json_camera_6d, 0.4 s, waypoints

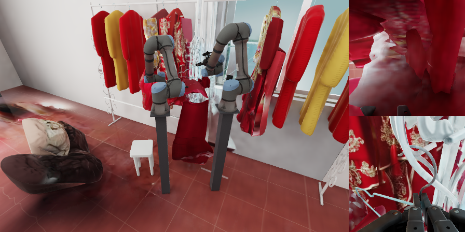R 238 -540 1819, -63 -5 78, 73 -37 57, 5. L 134 -286 1780, 98 8 -16, -4 -75 -66, 24. Camera 1756, -2 -85 -52
{"right": {"position": [0.238, -0.540, 1.819], "rotation": [-0.258, -0.929, -0.266, 0.735, -0.368, 0.570], "gripper": 0.005}, "left": {"position": [0.134, -0.286, 1.780], "rotation": [0.171, -0.655, 0.736, -0.044, -0.752, -0.658], "gripper": 0.024}}

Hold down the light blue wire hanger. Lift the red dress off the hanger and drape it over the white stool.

{"right": {"position": [0.238, -0.540, 1.819], "rotation": [-0.257, -0.930, -0.262, 0.743, -0.363, 0.562], "gripper": 0.000}, "left": {"position": [0.134, -0.287, 1.780], "rotation": [0.171, -0.654, 0.737, -0.045, -0.752, -0.657], "gripper": 0.000}}
